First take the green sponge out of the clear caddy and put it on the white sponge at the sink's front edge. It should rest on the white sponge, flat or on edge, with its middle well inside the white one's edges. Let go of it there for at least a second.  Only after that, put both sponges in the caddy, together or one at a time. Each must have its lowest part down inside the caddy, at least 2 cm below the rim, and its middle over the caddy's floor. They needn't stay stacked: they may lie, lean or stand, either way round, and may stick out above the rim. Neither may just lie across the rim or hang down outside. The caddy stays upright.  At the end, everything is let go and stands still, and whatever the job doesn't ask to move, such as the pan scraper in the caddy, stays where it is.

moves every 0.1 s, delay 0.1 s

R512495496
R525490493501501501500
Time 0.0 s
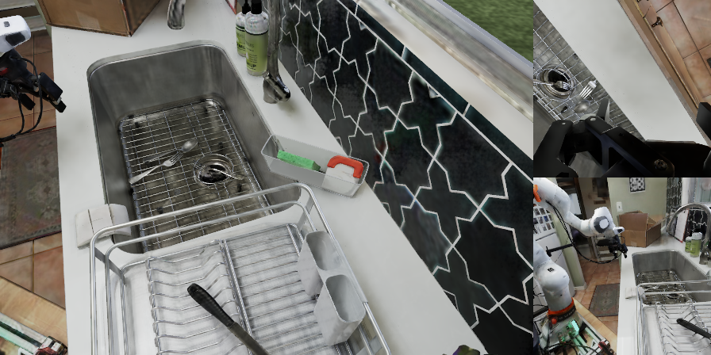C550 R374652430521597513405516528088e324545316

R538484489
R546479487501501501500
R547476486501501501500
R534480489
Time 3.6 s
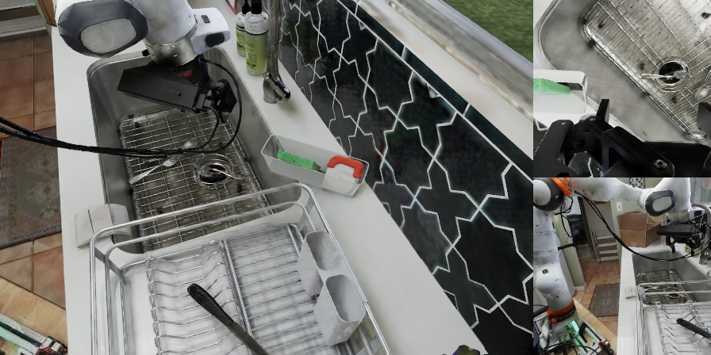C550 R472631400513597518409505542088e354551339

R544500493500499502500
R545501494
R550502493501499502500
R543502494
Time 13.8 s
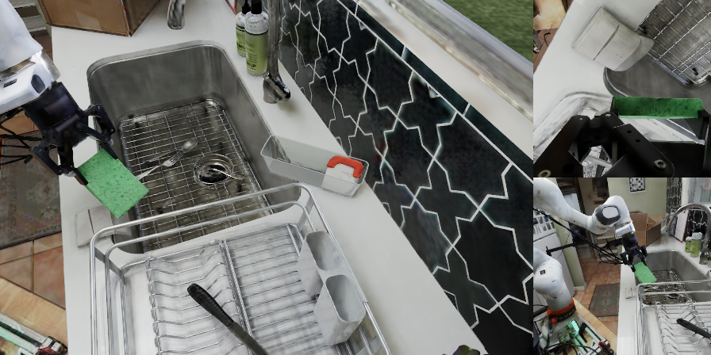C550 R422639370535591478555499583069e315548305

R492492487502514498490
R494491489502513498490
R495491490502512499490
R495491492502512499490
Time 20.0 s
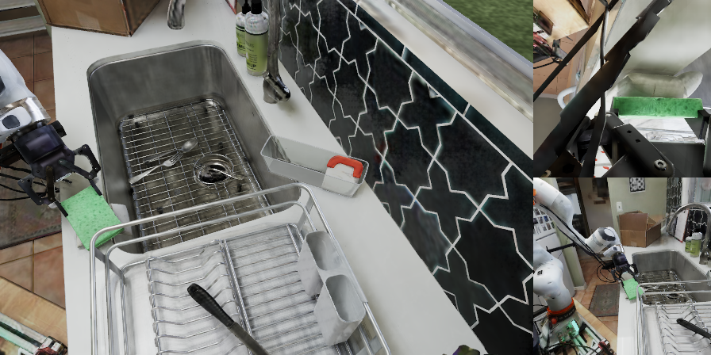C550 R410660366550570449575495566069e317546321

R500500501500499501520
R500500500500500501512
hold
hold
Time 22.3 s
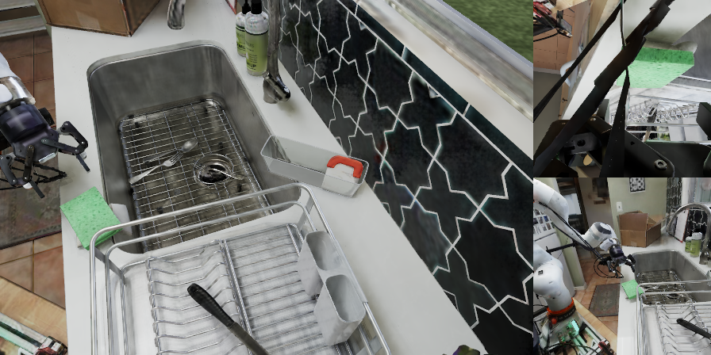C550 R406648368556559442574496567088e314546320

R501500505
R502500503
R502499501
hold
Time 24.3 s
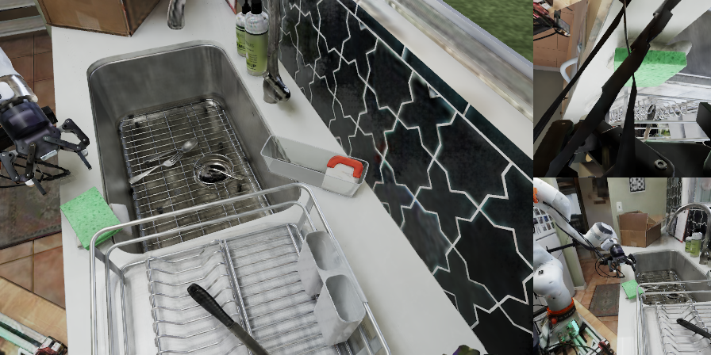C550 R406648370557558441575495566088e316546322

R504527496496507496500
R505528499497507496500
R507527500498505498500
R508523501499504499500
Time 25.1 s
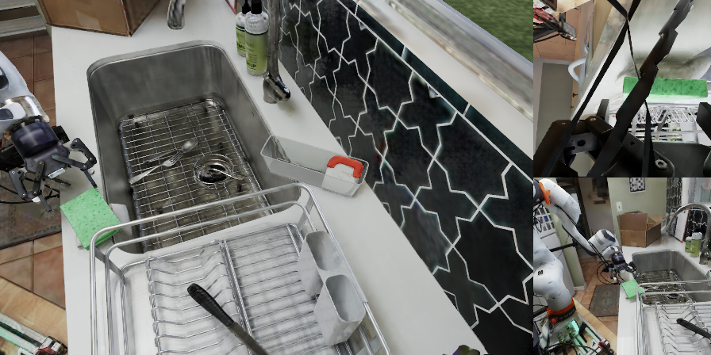C550 R407657366555552435578495562088e324545329

R507515505
R506513506
R506511506
R504508508502501500482
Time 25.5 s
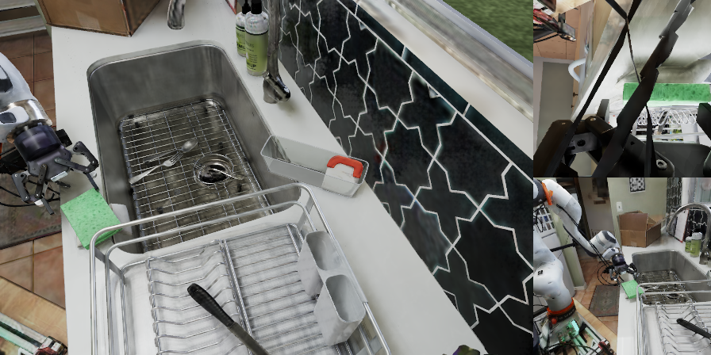C550 R407659365555552434578495562088e325545331

R503507509502501500482
R503506509502501501467
R502505508501501501478
R502505506501501501485
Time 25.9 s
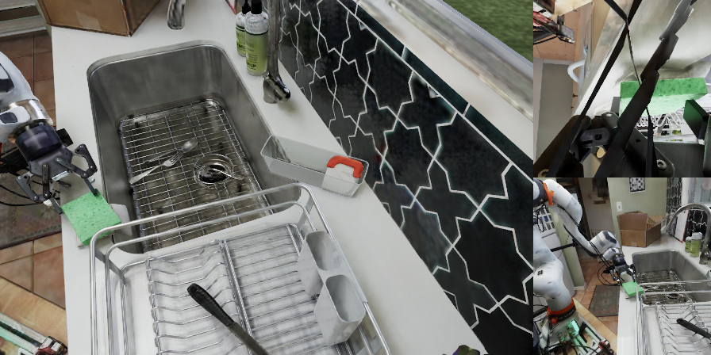C550 R408659366555552435578494562063e326545331

R502506505501501501495
R502505505
R502505505
R502505504
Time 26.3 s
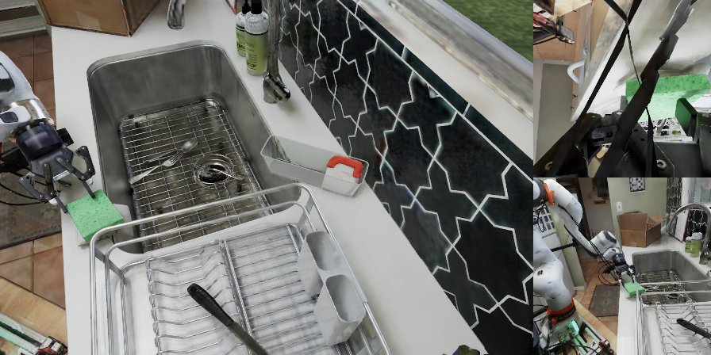C550 R408659367555552435578494562053e326545332

R501504503
R500503502
R500502501
hold
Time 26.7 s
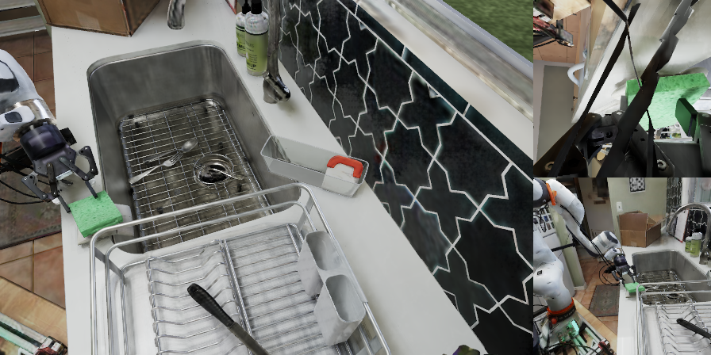C550 R408660368554553435579494561053e328546333

hold
hold
hold
hold
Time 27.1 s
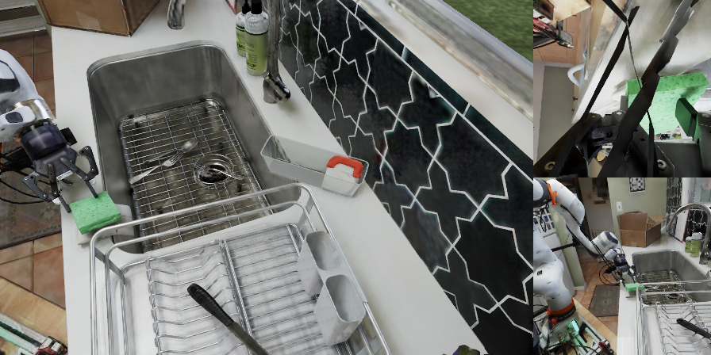C550 R408661368554553435579494561053e328546333

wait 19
R498496499
R497492498
R497488498
R496485498
R496483498
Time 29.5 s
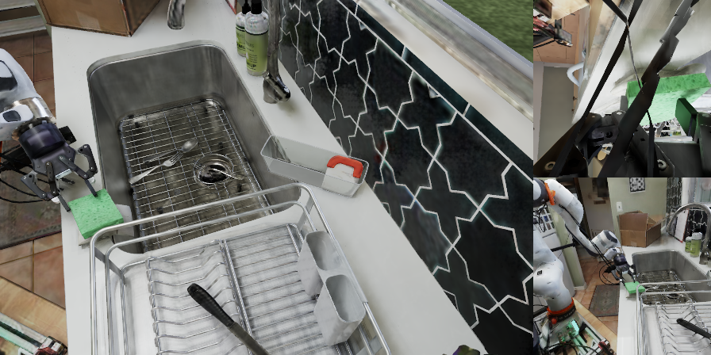C550 R409659368555553435579493561053e326545332

R496482498
R495484500498500502535
R494486501498500502535
R494490501498500502533
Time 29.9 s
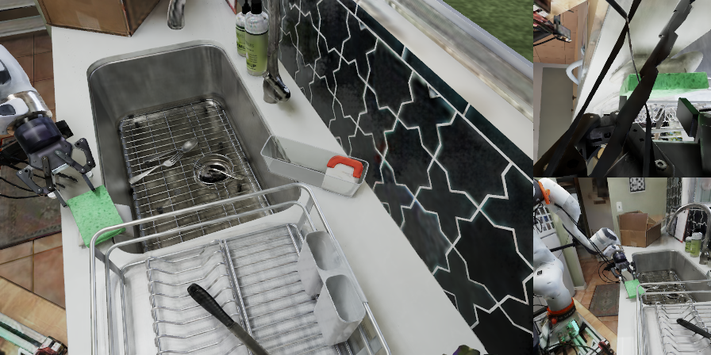C550 R409655368555554436579492561060e323545329

R495493501498500502524
R495495501497500502514
R495496500497500502505
R495497500497500502500
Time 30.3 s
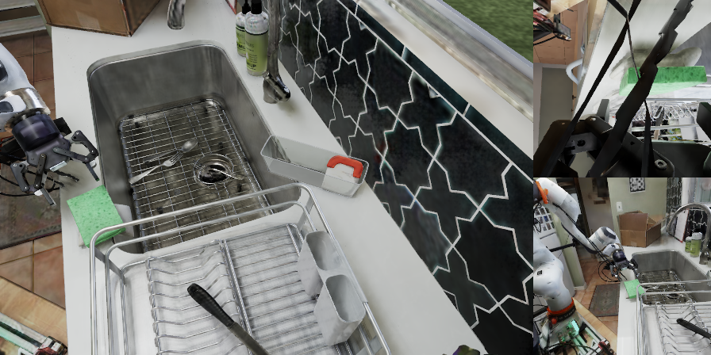C550 R408654368555554436579491561088e322545328

R496497501497500502500
R497497501
R498498502
R500498502
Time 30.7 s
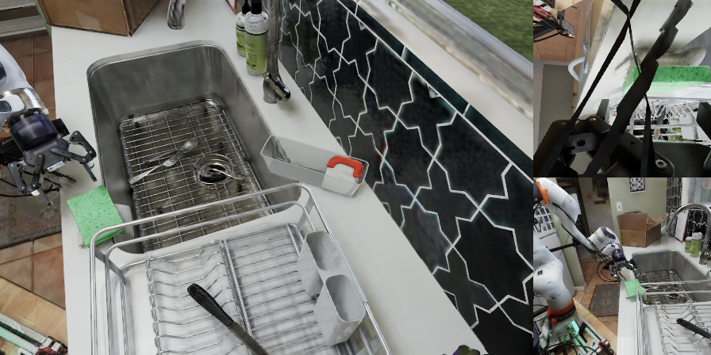C550 R407653367555553435579494561088e322545328

R501499502
R501500502
hold
hold
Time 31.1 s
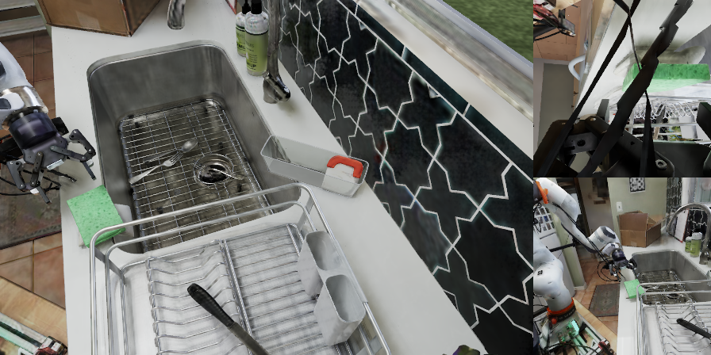C550 R407653368555553435579494561088e322545328

hold
hold
hold
hold
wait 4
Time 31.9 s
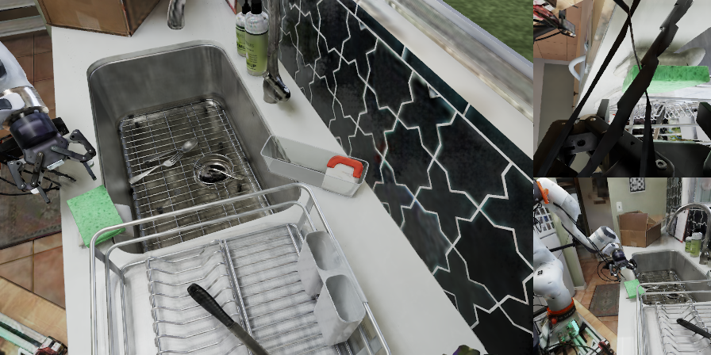C550 R407653368554553435579495561088e322545329

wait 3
R503502501500502501500
R505503503500504502500
R507505504499505503500
R508507505499506504500
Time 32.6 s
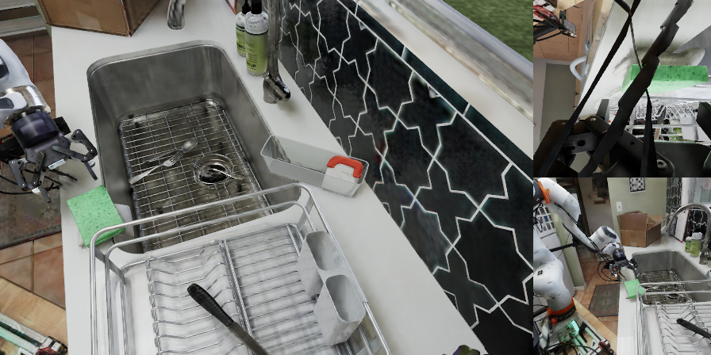C550 R408653368553553434580495560088e324545330

R508508506499506504500
R508509506499506504500
R506507505499505504500
R504505504499503503500
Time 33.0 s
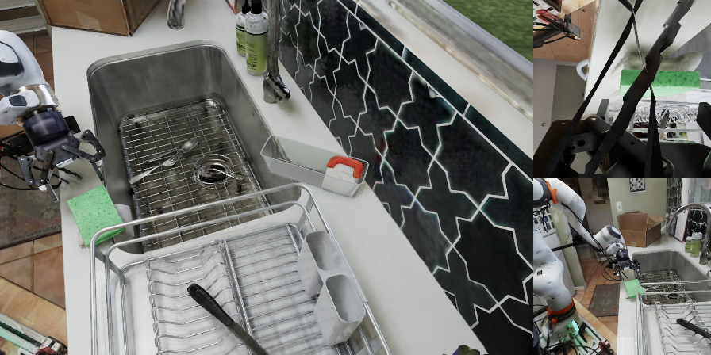C550 R410655370548554431583499556088e329546333

R502503502
hold
hold
hold
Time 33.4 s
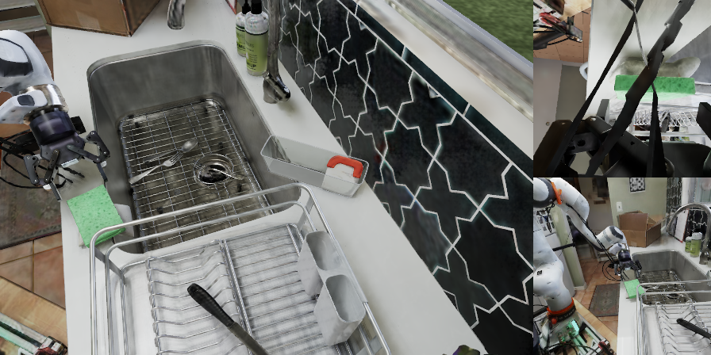C550 R410656370545554429584500554088e332546336

hold
hold
hold
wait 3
R501505499
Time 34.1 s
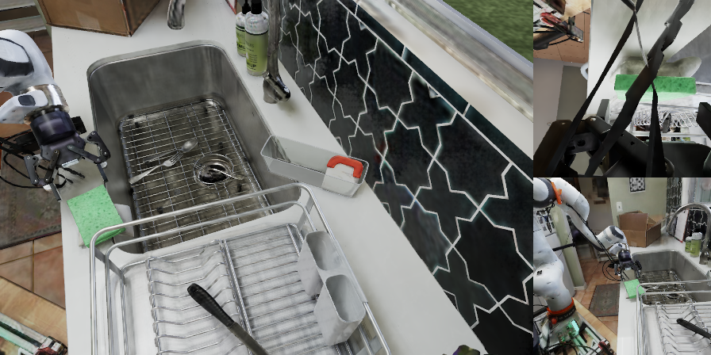C550 R410656370545555429584501554088e332546336

R502509497
R503510496
R503513496
R504514496
R504515497
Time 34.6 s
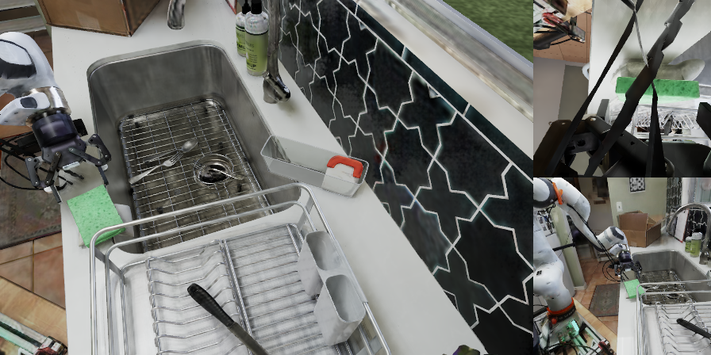C550 R411657369544555428585502553088e333546336

R505515497
R505512497501498497500
R505510498501498497500
R504506500502498496482
